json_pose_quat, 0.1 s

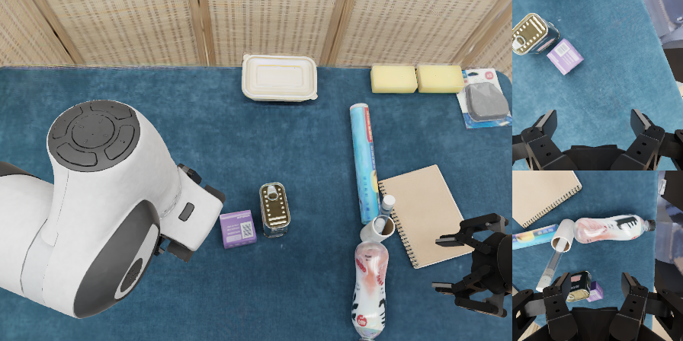R 377 -263 258, 5 42 -91, -100 10 -1, 60. L 375 163 264, 2 0 -100, -94 35 -2, 85. Camera 253 21 862, 36 4 -93, 15 -99 1
{"right": {"position": [0.377, -0.263, 0.258], "rotation": [0.161, -0.656, 0.723, 0.143], "gripper": 0.060}, "left": {"position": [0.375, 0.163, 0.264], "rotation": [0.009, -0.571, 0.821, -0.004], "gripper": 0.085}}

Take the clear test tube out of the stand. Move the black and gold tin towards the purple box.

{"right": {"position": [0.439, -0.275, 0.202], "rotation": [0.260, -0.601, 0.714, 0.249]}, "left": {"position": [0.426, 0.090, 0.211], "rotation": [-0.004, -0.396, 0.918, 0.000]}}
